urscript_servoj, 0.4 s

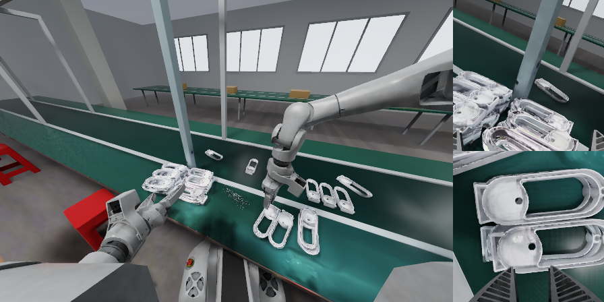R joints 46 -44 -131 -117 -46 57 32, 233 -164 97, 0 1 -100, -71 70 0, 32. L joints 141 -17 -10 -168 -17 31 -12, 215 256 207, 94 -2 -35, 10 -95 30, 119. Base. Camera -117 26 611, 84 0 -55, 0 -100 0
servoj([0.8052, -0.7753, -2.2790, -2.0452, -0.7991, 0.9958, 0.5564]) # right
rq_move(188) # right
servoj([2.4631, -0.2995, -0.1710, -2.9314, -0.2911, 0.5376, -0.2148]) # left
rq_move(2) # left
set_base([0.000, 0.000, 0.0000])

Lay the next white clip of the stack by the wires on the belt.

servoj([0.7905, -0.7620, -2.2558, -2.0550, -0.8632, 1.0313, 0.5133]) # right
rq_move(183) # right
rq_move(3) # left
set_base([0.000, 0.000, -0.0003])
